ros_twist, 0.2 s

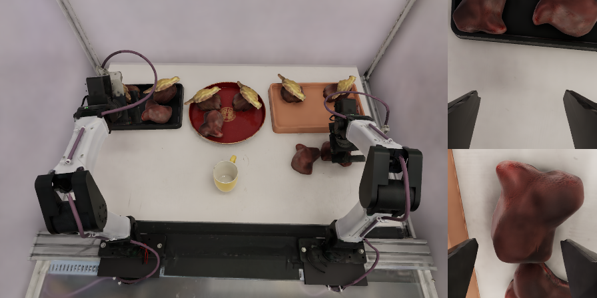R 343 -364 58, 25 -42 -87, -96 -2 -27, 86. L 376 361 168, 68 11 -73, 15 -99 0, 85. Camera -179 12 939, 50 2 -87, 3 -100 -1

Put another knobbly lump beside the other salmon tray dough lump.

right_twist: {linear: {x: 0.013, y: 0.000, z: -0.046}, angular: {x: 0.00, y: 0.00, z: 0.00}}
right_gripper: {position: 0.087}
left_twist: {linear: {x: 0.000, y: 0.000, z: 0.000}, angular: {x: 0.00, y: 0.00, z: 0.00}}
left_gripper: {position: 0.087}
